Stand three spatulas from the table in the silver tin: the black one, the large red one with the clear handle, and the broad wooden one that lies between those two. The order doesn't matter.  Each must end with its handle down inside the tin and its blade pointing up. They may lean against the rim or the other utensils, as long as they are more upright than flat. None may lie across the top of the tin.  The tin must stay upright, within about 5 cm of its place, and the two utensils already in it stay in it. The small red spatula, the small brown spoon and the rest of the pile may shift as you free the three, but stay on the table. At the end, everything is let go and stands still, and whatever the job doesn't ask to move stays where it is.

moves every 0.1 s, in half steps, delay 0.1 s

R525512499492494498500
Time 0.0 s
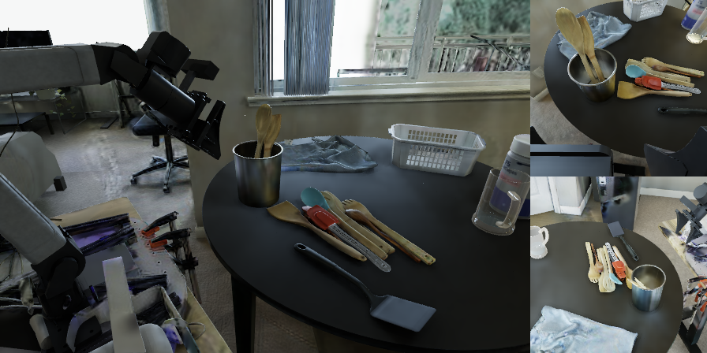C527 R469567411556567549567498426073

R549526497485488496500
R573538498476480495495
R585552499470474496495
R580554502470470496500
R579550501469468493500
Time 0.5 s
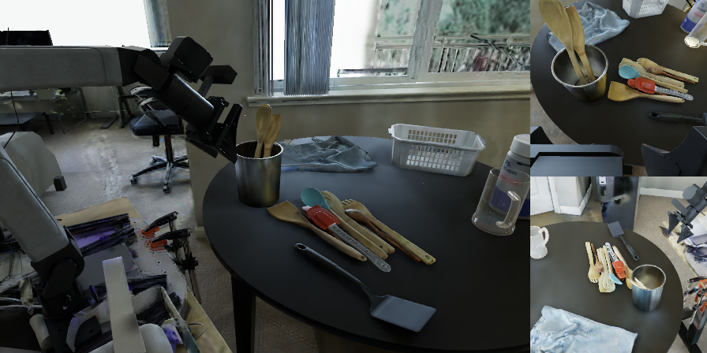C527 R478570410555570546570491430065

R581546500469466493500
R575542500471468494500
R577546499469468493494
R576552497466466495494
R566548496470470496500
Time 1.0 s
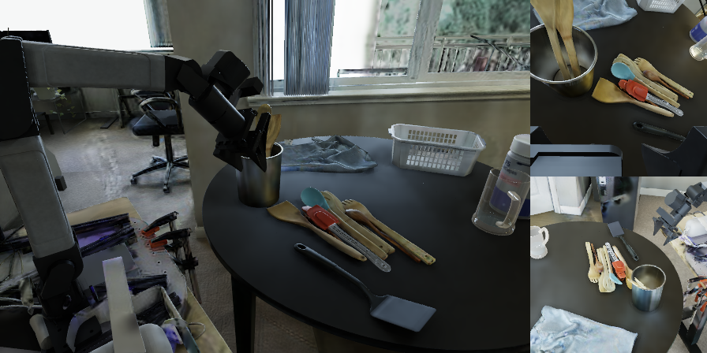C527 R494578410551575541580474446061

R569554492468468497500
R571556491465466498500
R560550492469470500500
R557560489464470502494
R556568485460468503494
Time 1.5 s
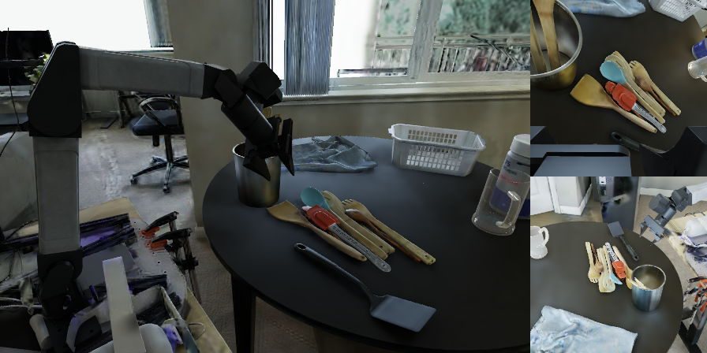C527 R509582410550578537585462463060

R546560484463474504500
R548570478459474505500
R551574473453472503500
R543564473460478503500
R546572469455476504494
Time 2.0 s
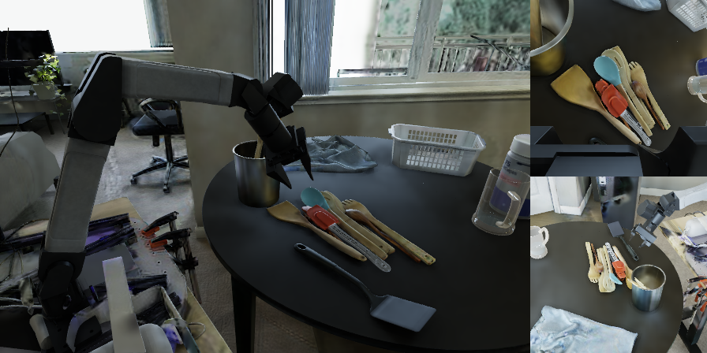C527 R522588412548581533587453487053

R549576466451474505494
R564580472446468501492
R565590470444466501500
R555594468441466504494
R547590467445470505500
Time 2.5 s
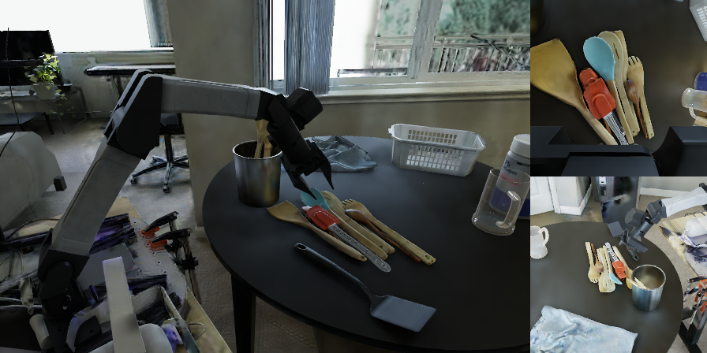C527 R535596412549584523584447513043

R534576468451476505500
R524568467457480504500
R518564468461482506500
R516562471465484507500
R514562473469486508500
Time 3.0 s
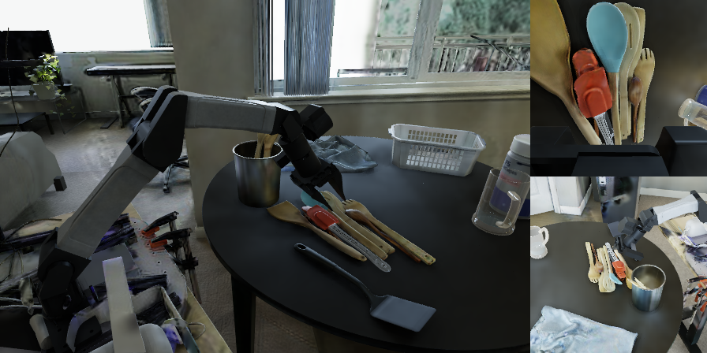C527 R543603411550585514578448536037

R511562474471490508500
R503558474474494509500
R503558474476494510500
R501558473476494510500
R503560474476494510500
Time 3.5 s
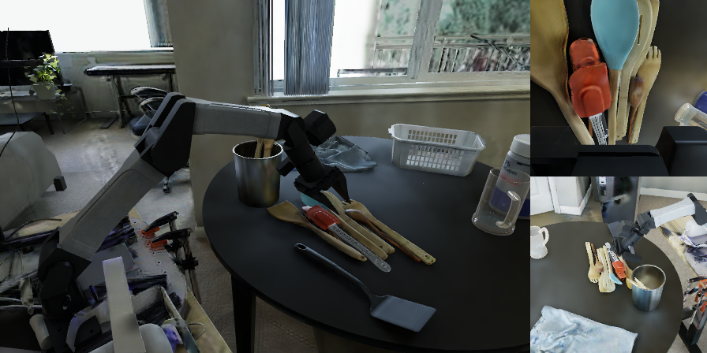C527 R546605411551585510574450544037

R503562476476494510500
R499558475480496511500
R496554476482498512500
R494548476485500510500
R494548476487502511500
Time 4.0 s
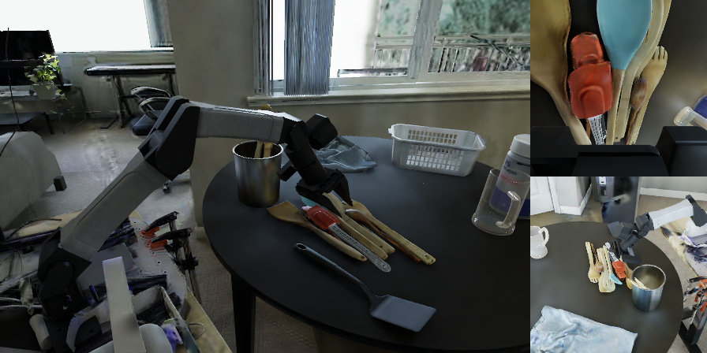C527 R548607411552585508572452550037

R491550474487502511500
R491550474487502511500
R490546476488502511500
R490538483491502510500
R489526488493500509500
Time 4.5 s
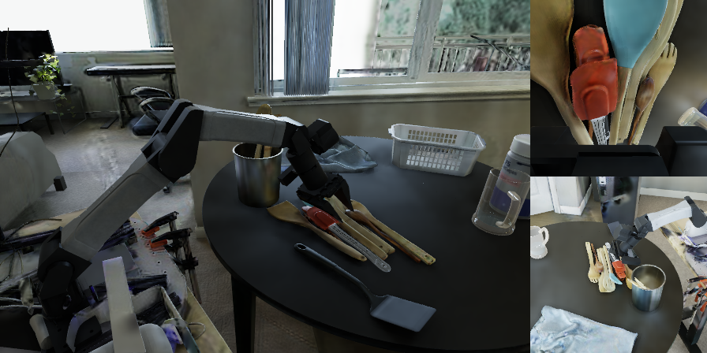C527 R548611409550586505573455551037

R493510496
R496498501
R499496502
R499496502
R499496502
R499496502
R499496502
R499496502
R499496502
R499496502
R499496502
R495512505499500502500
R490524507496498505500
R485532508496498507500
R487532509496498507500
R487540502495498509500
R487544502495498509500
R487550502495498511500
R485554502495498511500
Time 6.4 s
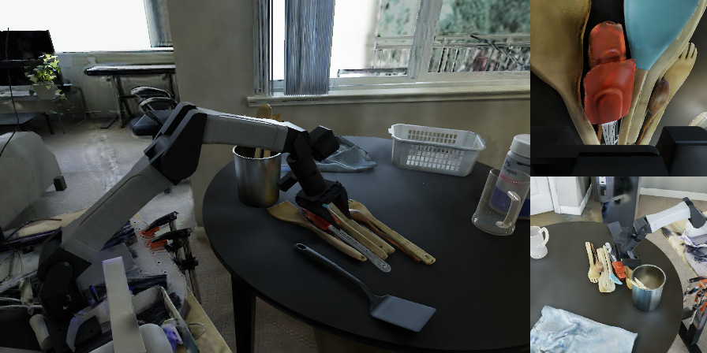C527 R547614407547588502575459552037

R487550502495498511500
R487548502495498509500
R489546503495498509500
R488542505496498507500
R490538506496498507500
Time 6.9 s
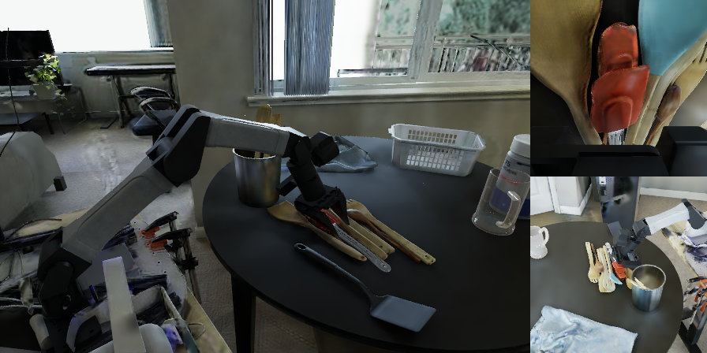C527 R546618407544590501576462553037

R490534506496498507500
R492530506496498505500
R492530506496498505500
R492530506496498505500
R492528506
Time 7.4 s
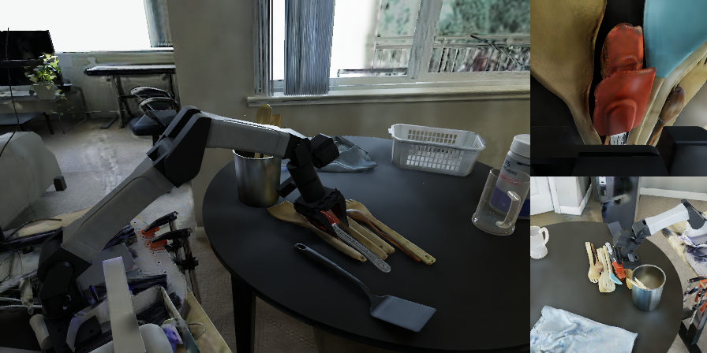C527 R545620406543590500576463553037

R494520507
R498504506
R501494504
R501496502
R502494501
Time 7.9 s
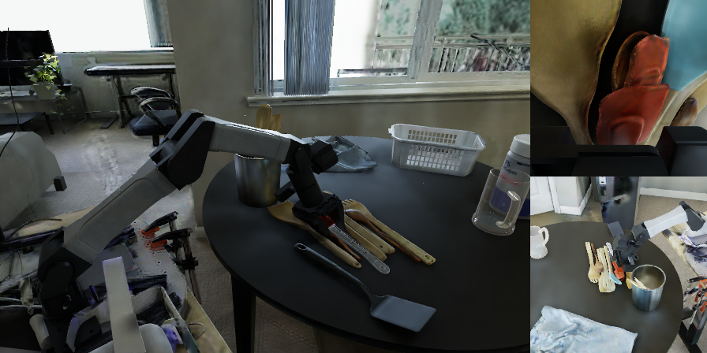C527 R544623407541591499577466554038

R502494501
R501494502
R502496501
R502496501
R502496501
R501496502
R501496502
R502496501502502501462
R501496502502502499462
R501498502502500499475
R500504500502500501480
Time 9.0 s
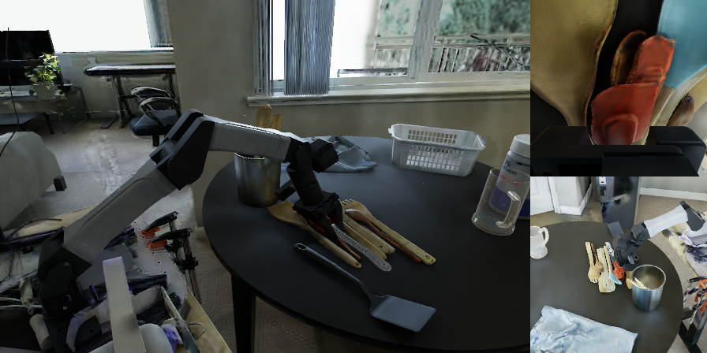C527 R544622407542591499577466554020

R500504500502500501480
R500504500502500501480
hold
hold
hold
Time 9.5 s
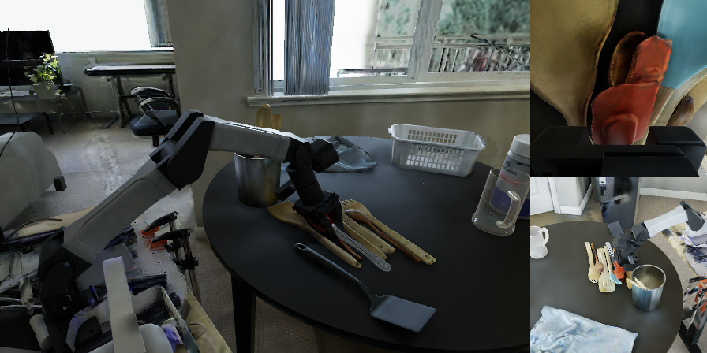C527 R544623407541591499577466554020

hold
R504474501504502495490
R507446504505500489490
R509408505513504485490
R510370507520506481490
R500346508532514482490
R498356508530512482490
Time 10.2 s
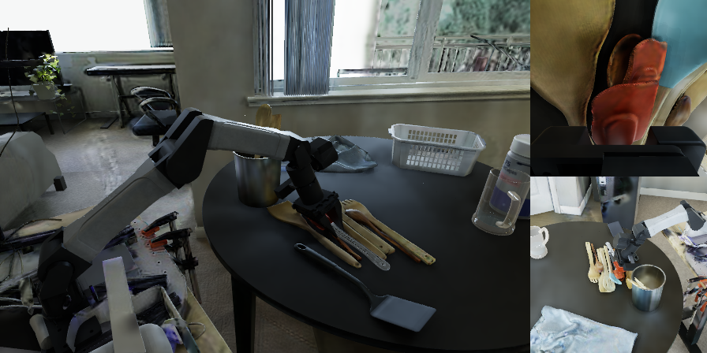C527 R544620408542591502577463553020

R486356506537518488490
R470370502541522493490
R458378501546528499490
R445376495549530502490
R443366494554532501490
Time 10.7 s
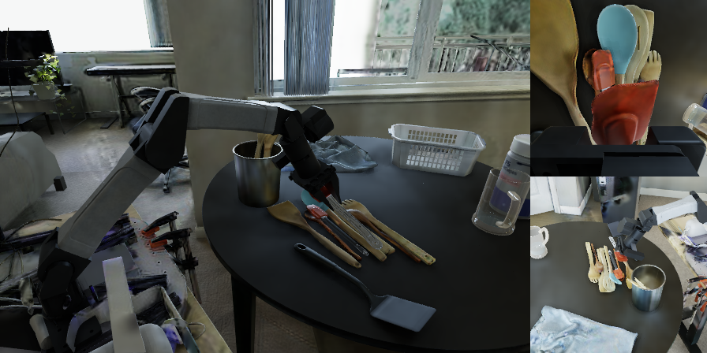C527 R540603411546587516580451535020

R439362495554532499490
R437360497556534499490
R435362502556532499490
R434366506556532499490
R431366508556532499490
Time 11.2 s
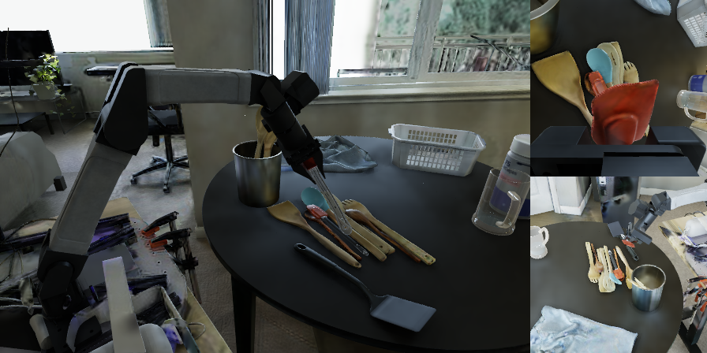C527 R530586412548582530585448507020

R428364511556532499490
R424360518556532499490
R421356523559532498490
R414354534559530498490
R407354540558530500490
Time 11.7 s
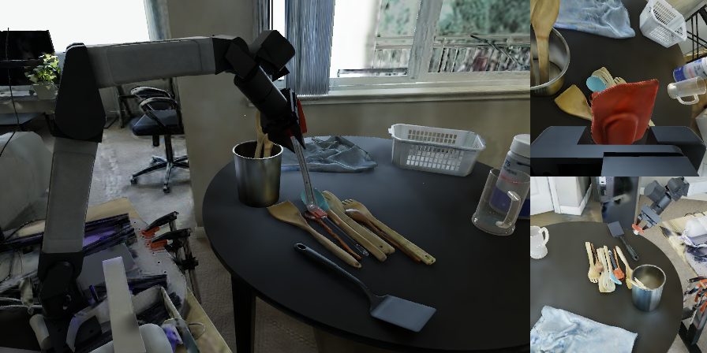C527 R517565414554572545584454472020

R407352550558530500490
R406350554558532500490
R434378533542526497490
R441374539540528497490
R442370544540532497490
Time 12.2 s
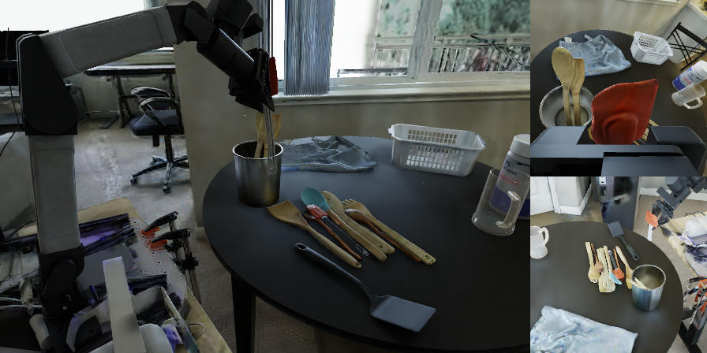C527 R501547428557559557581469451020

R455386556538532496490
R468416570534528497490
R490458572528528504490
R510486544517526505490
R525496543516524502490
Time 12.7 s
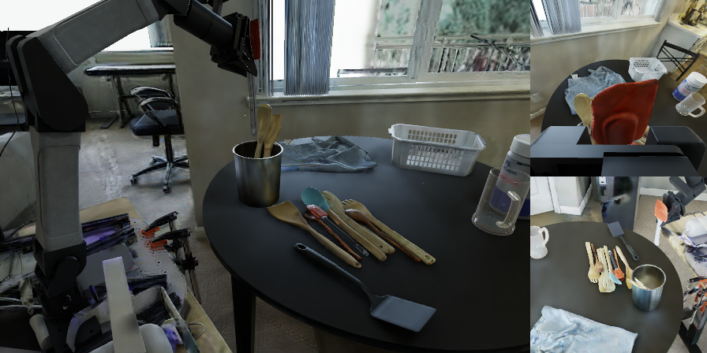C527 R493532443563547562576481437020

R533490545519524499490
R539478561524524494490
R533468553526518491490
R536474548524516490490
R540474536524516490490
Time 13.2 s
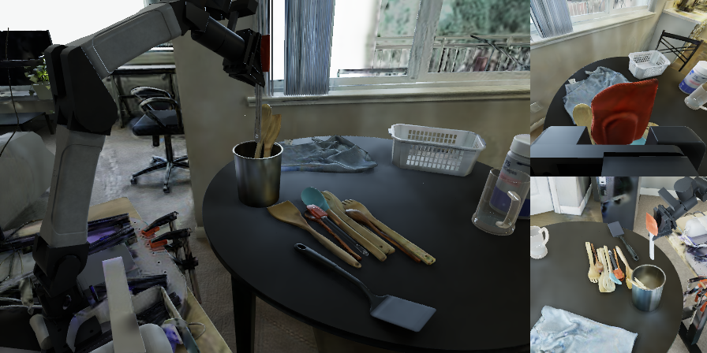C527 R497539454565548559571488431020

R546474536524516488490
R543474533522514488490
R538470527520514487490
R531464517518512488490
R529464515516512488490
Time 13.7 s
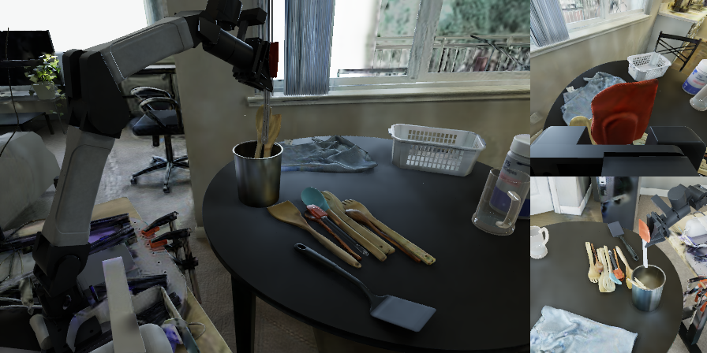C527 R503543461568545559568492427020

R528464512515510490490
R528462510515510490490
R527462508515510490490
R525460507516510488490
R524460509516510488490
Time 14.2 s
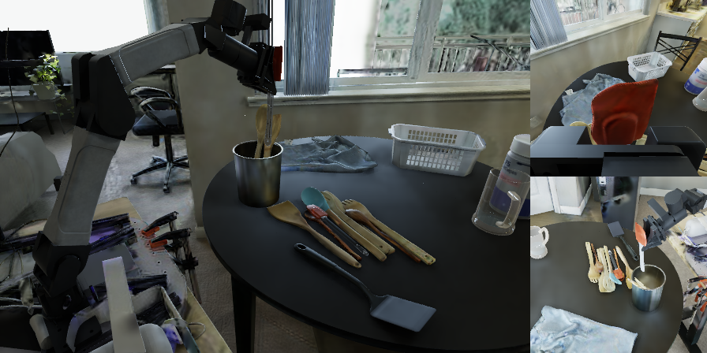C527 R505546463568544559567494426020

R523462507513510489490
R520468504511508491490
R518470501509508492490
R517462499509508490490
R516458496509508490490
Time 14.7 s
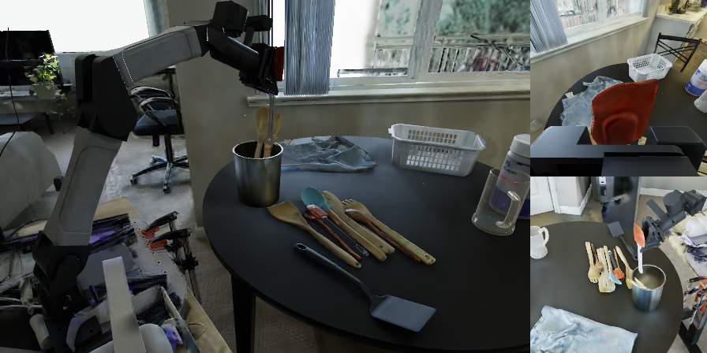C527 R506546465569542559567495426020

R514456496509508490490
R512460495509508490490
R510474494506506493490
R505488495503504497490
R501494496
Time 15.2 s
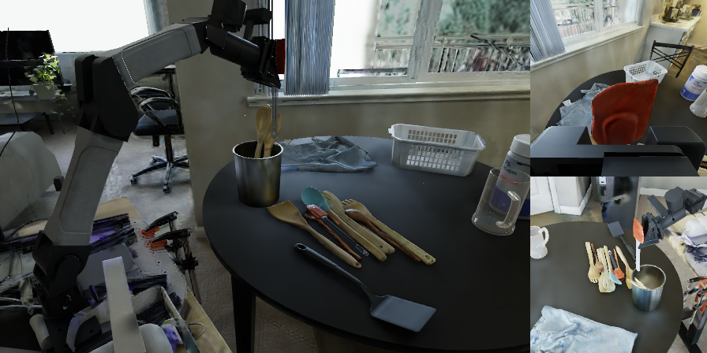C527 R508542465572537559564495424020

R501496496
R499496498
R499496498
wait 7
R499526498499502502490
R497552497498502506490
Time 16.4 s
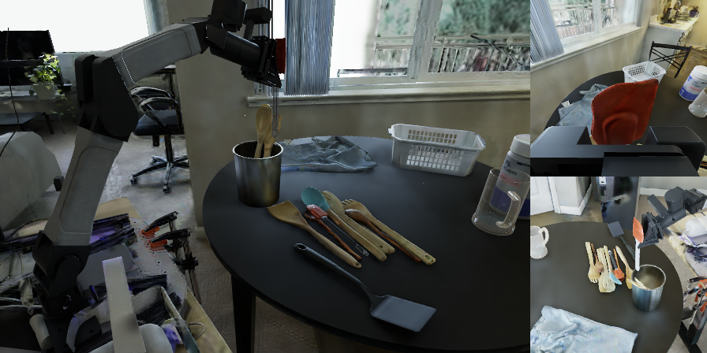C527 R508542465573536558564495423020

R495578495496502507490
R495578495495500505490
R497558495496498499490
R497546495497496495490
R497540495498494493490
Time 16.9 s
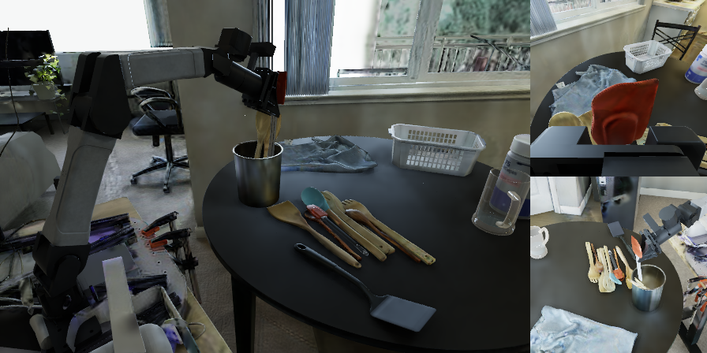C527 R507561464570547554564494423020

R497532495498494493490
R497540497495492495490
R497546497495492495490
R497536497495492495490
R496534499495490496490
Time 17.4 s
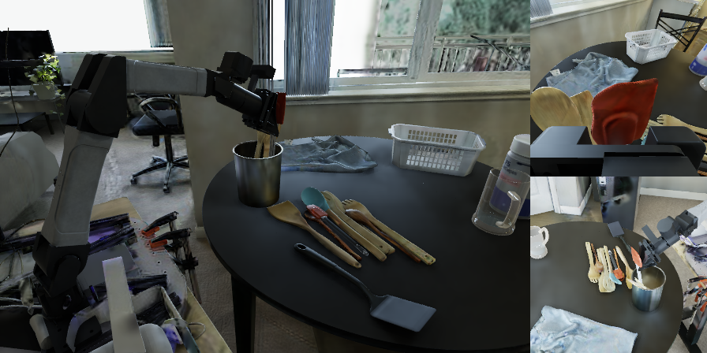C527 R506576462568550553565491424020

R498522501497490495490
R497524503497490495490
R494530500495490496490
R494522500494492498490
R495518503496492499490
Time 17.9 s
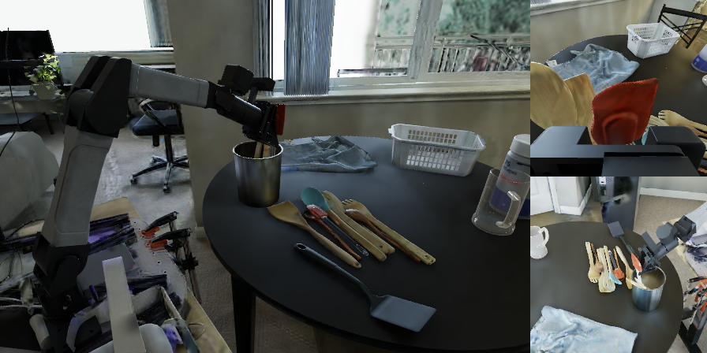C527 R506583461568551552566489425020

R495516503496492499490
R493524502496492499490
R492530500494492500490
R492532500494492500490
R493528502494492500490
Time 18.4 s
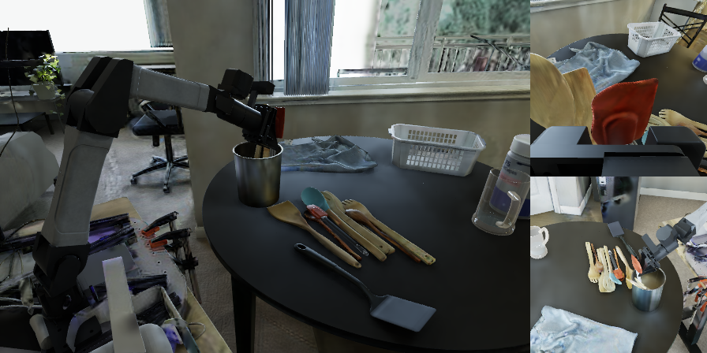C527 R506585461568551552566488426020

R495522505494492500490
R495520505496492501490
R493520504496492501490
R493520504496492501490
R493522502493492502490
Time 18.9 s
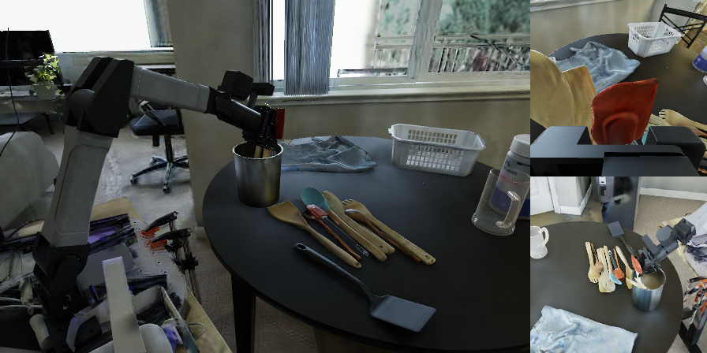C527 R506585461568551553566487426020

R493522502493492502490
R493520502495492503490
R493520502495494503490
R496516501
R498512501
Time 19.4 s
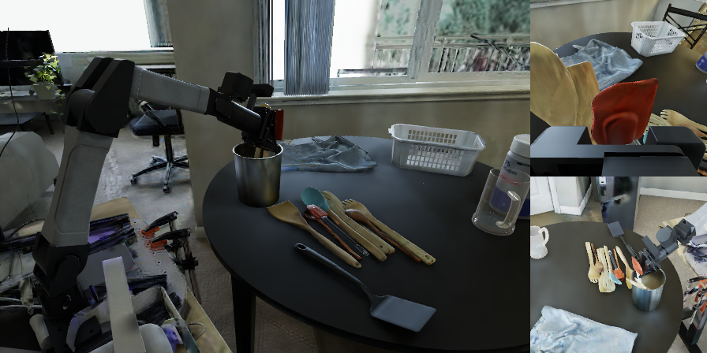C527 R505586461567552554568486428020

R500510500
R500510500
R500510500
R500510500
R500508500
R500504500
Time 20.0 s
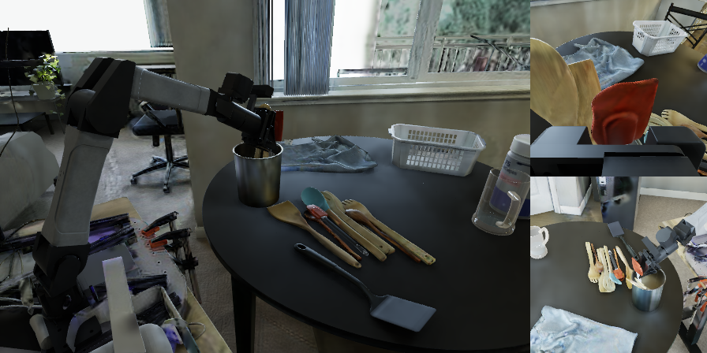C527 R505587461566552554569486429020

hold
hold
hold
R500498500500500500520
R500498500500502500520
R500498500500500500519
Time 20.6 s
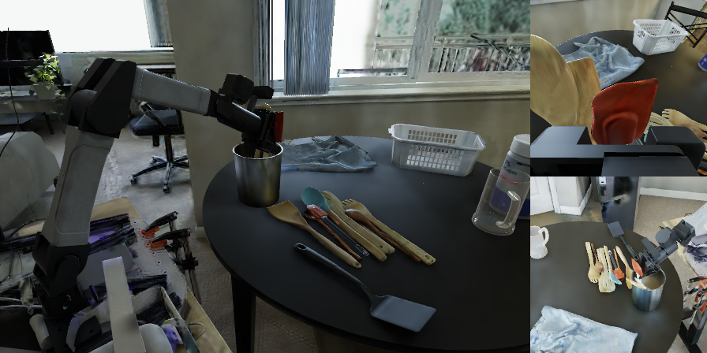C527 R505588461566553554569486429029

hold
hold
hold
hold
hold
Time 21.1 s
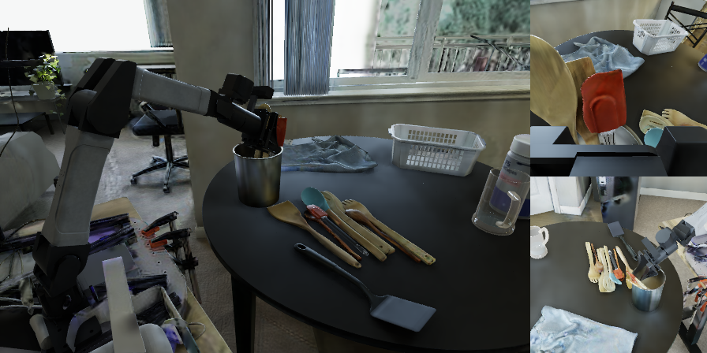C527 R505588461566553554569486429039

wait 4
R493474494502502499500
R487448488505500495500
R466420467503498497500
R444392447501496496500
R449386423495486496500
R465398411488478497500
R481430407480474498500
R497474399470472502500
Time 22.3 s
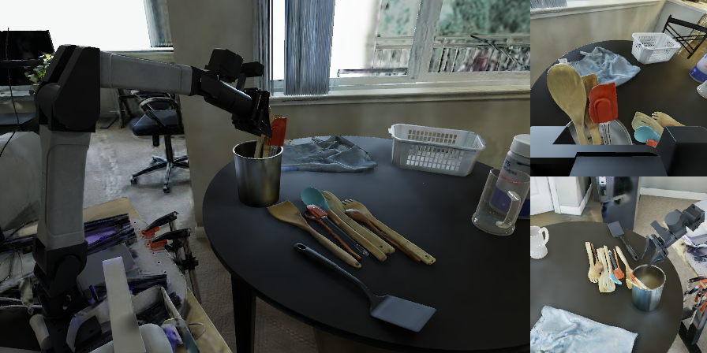C527 R501571452565551557572483433039

R502490399466468503500
R497484416472466503500
R503476422475462499500
R510474428478458496500
R509476440481462495500
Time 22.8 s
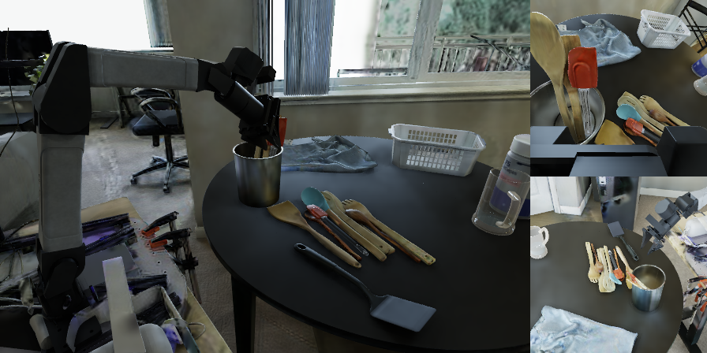C527 R505575436555564554581476446039

R514496444478462496500
R518518451474458497500
R514524465477464500500
R521548469474462503500
R523564469470460504500
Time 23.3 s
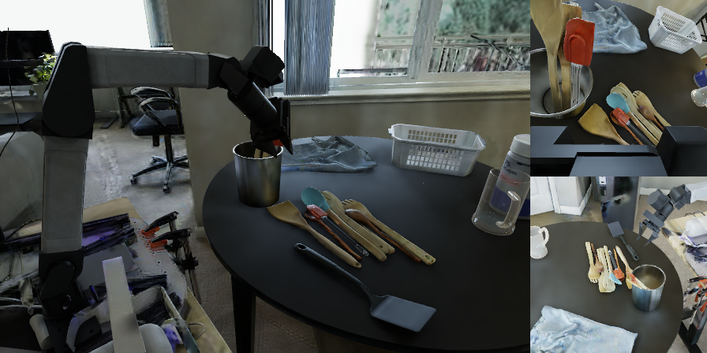C527 R511575423545570555589468468039

R517550478476466504500
R521554479475466501500
R522554479473462501500
R532560484469456500500
R534572483465454500500
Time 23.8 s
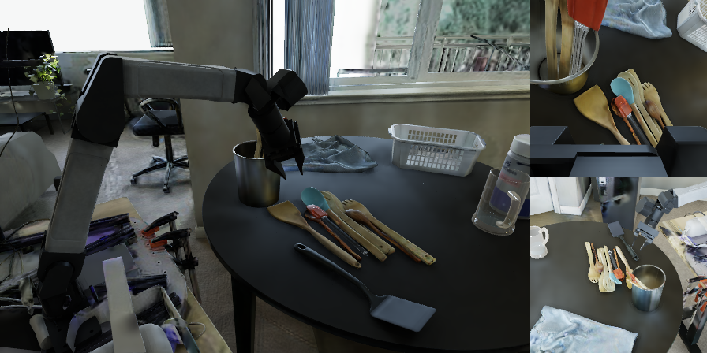C527 R516586419534579551594466489039

R530578483464454502500
R525578484462454502500
R523570486462456502500
R521558485465460500500
R517544484469468500500
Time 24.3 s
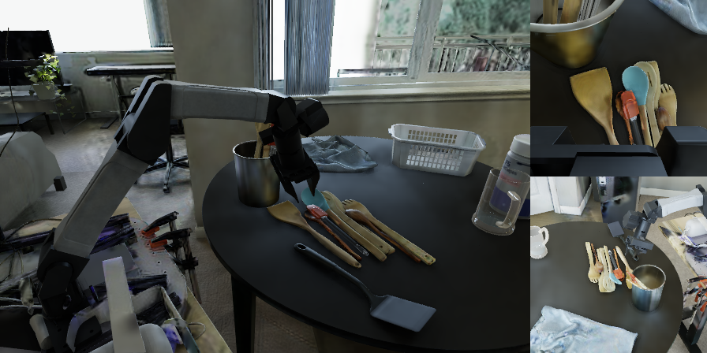C527 R524603419519589542592469524039

R511536484471472498500
R506530485475476499500
R506526487478478498500
R505524489480482498500
R505522491482484499500
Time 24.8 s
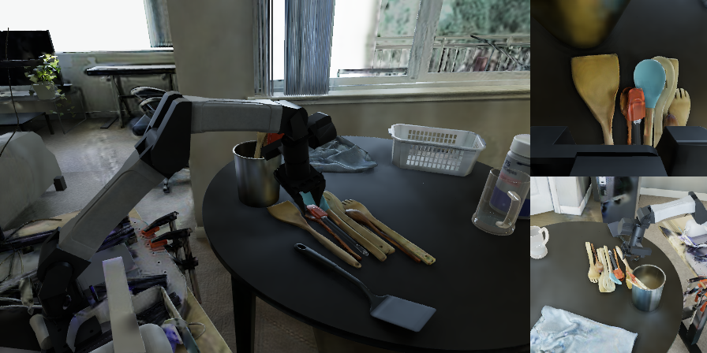C527 R527610417513593534587473541039

R505516491484490499500
R502514492485490500500
R502514494484490499500
R501518496484488499500
R499516496485490500500
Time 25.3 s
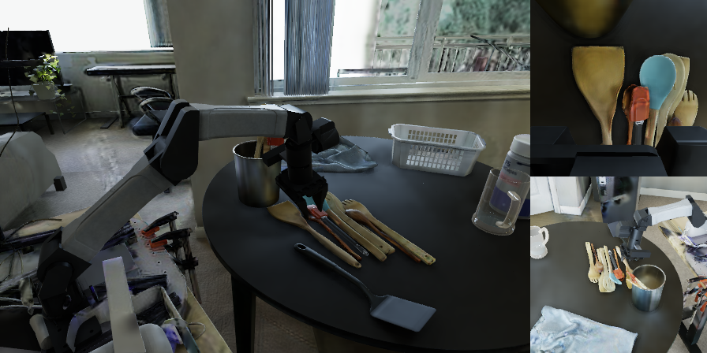C527 R529613416512595529584475547039

R493512496487492501500
R492506498490494499500
R494502500492496498500
R496502501492496498500
R496502501494496498500
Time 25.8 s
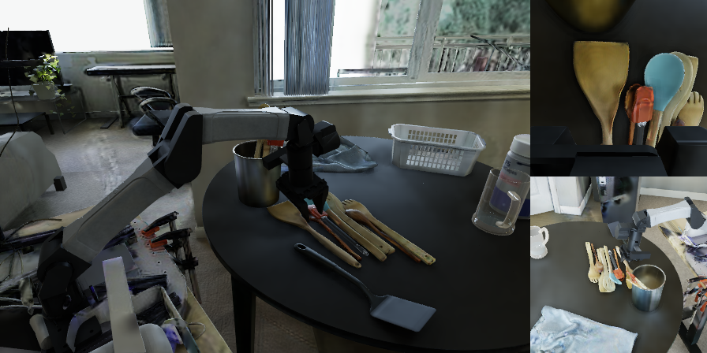C527 R529615416511596527583477550039

R496502501494498500500
R496502499
R497502497
hold
hold
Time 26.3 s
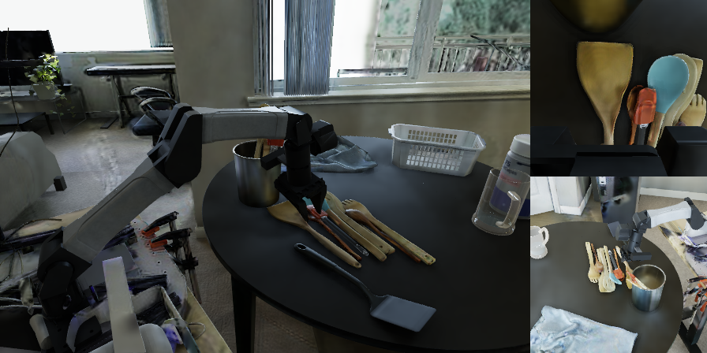C527 R528615416511597524582478552039

hold
hold
hold
hold
hold
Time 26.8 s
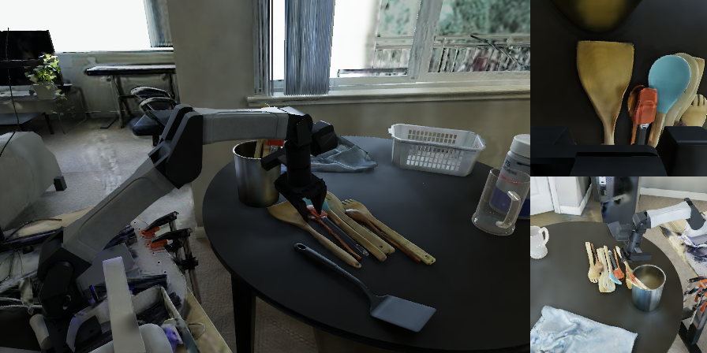C527 R528615416511597524583478552039

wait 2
R496516501499500504500
R491530502498498506500
R487538501495498509500
R485540500495498509500
R485538500495498509500
R487530501498498508500
R489524501498498506500
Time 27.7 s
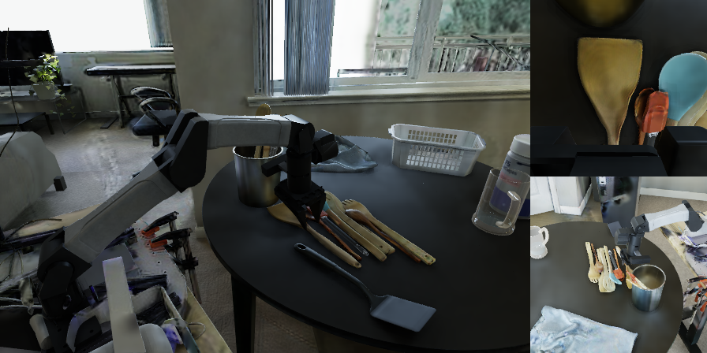C527 R527621415507597522583482553039

R489520501
R489524501498498506500
R487528501498498508500
R487530501498498508500
R489524501498498506500
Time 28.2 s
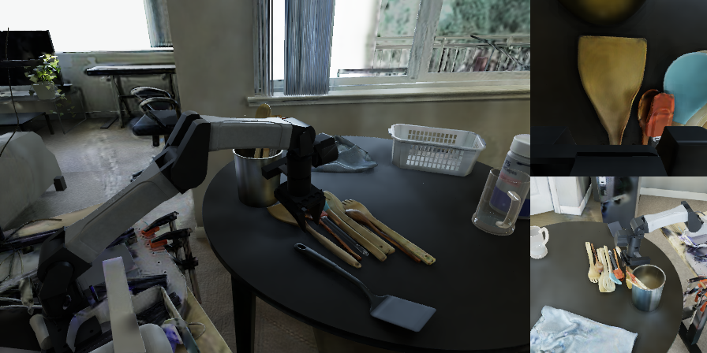C527 R527623415505598521584484553039

R491514502
R493508502
R493508502
R493508502
R493508502
R493508502
R493508502
R493508502
R494508500
R494508500
